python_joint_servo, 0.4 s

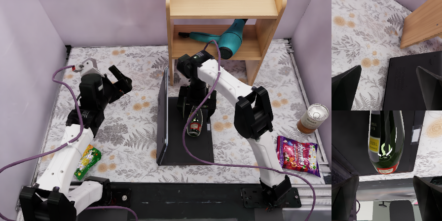R joints 35 131 121 -88 -6 44, 292 -45 98, -17 1 -99, -16 -99 2, 89. L joints -10 62 51 -13 -4 -36, 353 236 233, 91 -9 -41, 14 -85 51, 90. Camera -171 24 959, 49 5 -87, 1 -100 -5
right.servo_j([0.614, 2.284, 2.113, -1.531, -0.113, 0.772])
right.gripper.move(0.089)
left.servo_j([-0.167, 1.085, 0.887, -0.227, -0.061, -0.627])
left.gripper.move(0.090)

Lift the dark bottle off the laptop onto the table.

right.servo_j([0.591, 2.334, 1.968, -1.356, -0.140, 0.772])
